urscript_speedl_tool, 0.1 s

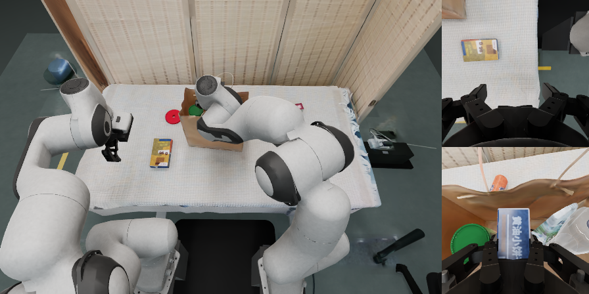R -34 889 712, 2 90 43, 99 4 -14, 38. L -357 795 456, 1 100 2, -5 2 -100, 85. Camera 1114, 0 86 50, 100 0 0

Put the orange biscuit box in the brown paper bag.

speedl(in_tool([0.000, 0.000, 0.000, 0.00, 0.00, 0.00]), a=5) # right
rq_move(255) # right
speedl(in_tool([0.000, 0.000, 0.000, 0.00, 0.00, 0.00]), a=5) # left
rq_move(0) # left
